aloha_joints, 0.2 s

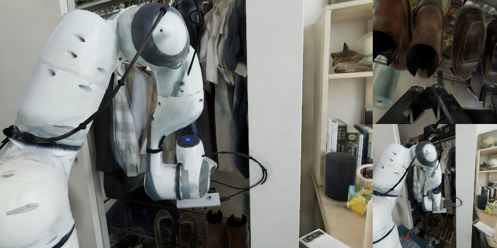R joints -33 27 15 -145 -44 198 -5, 527 -16 20, 43 20 -88, -47 88 -3, 43. Camera -150 -413 481, 83 53 -17, 53 -85 -7
[-0.568, 0.478, 0.265, -2.531, -0.768, 3.448, -0.083, 0.48]

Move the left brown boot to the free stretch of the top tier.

[-0.666, 0.597, 0.341, -2.404, -0.863, 3.367, -0.127, 0.48]
